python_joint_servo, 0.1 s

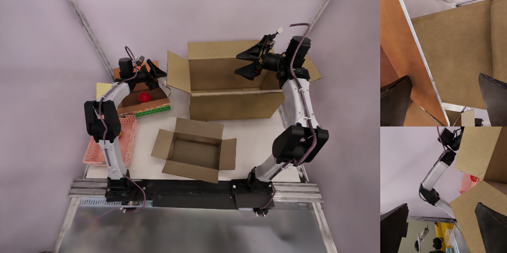R joints -11 95 97 -14 -75 62, 396 -207 420, 44 90 -6, 23 -18 -96, 87. L joints -3 122 99 0 48 -51, 547 139 214, 58 -75 -30, -12 -45 89, 87. Camera -128 -5 838, 50 -1 -87, -2 -100 -1
right.servo_j([-0.194, 1.663, 1.700, -0.247, -1.300, 1.084])
right.gripper.move(0.087)
left.servo_j([-0.058, 2.136, 1.726, -0.002, 0.846, -0.887])
left.gripper.move(0.087)

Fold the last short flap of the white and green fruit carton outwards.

right.gripper.move(0.086)
left.servo_j([-0.123, 2.209, 1.786, 0.149, 0.814, -0.996])
